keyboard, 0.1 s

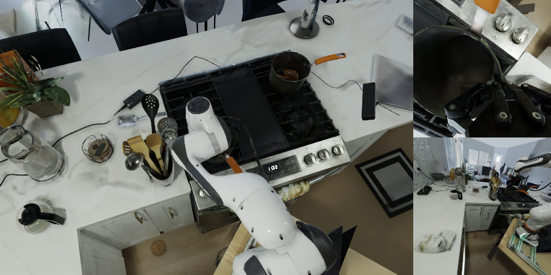R -16 1043 489, 3 100 4, -62 5 -78, 4. Camera 1236, 0 89 46, 100 0 0

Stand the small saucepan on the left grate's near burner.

> a1 f16 w1 x3
